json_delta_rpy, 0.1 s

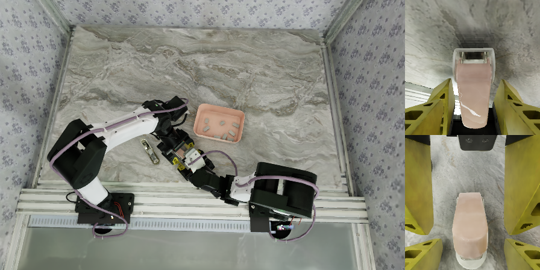R 160 18 18, 61 60 -51, 71 -71 1, 54. L 172 34 45, -37 -39 -84, 73 -68 -1, 52. Camera -31 -37 909, 31 0 -95, 3 -100 0

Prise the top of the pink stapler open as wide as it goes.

{"right": {"position": {"x": 0.4, "y": 0.6, "z": 1.1}, "rotation": {"roll": 0.0, "pitch": -0.2, "yaw": 0.2}, "grip": 0.59}}
